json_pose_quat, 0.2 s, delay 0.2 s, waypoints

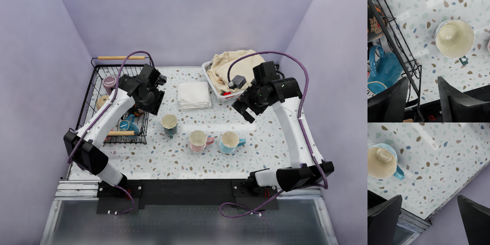R 255 -266 268, 42 11 -90, 70 -66 25, 85. L 290 151 216, 39 -10 -92, -36 -93 -5, 42. Camera -183 2 957, 49 1 -87, -1 -100 -1
{"right": {"position": [0.255, -0.266, 0.268], "rotation": [0.040, 0.886, 0.407, 0.217], "gripper": 0.085}, "left": {"position": [0.290, 0.151, 0.216], "rotation": [0.014, 0.962, -0.182, 0.204], "gripper": 0.042}}

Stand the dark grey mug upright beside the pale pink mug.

{"right": {"position": [0.266, -0.286, 0.261], "rotation": [0.028, 0.923, 0.282, 0.259], "gripper": 0.086}, "left": {"position": [0.286, 0.130, 0.202], "rotation": [0.015, 0.962, -0.206, 0.177]}}
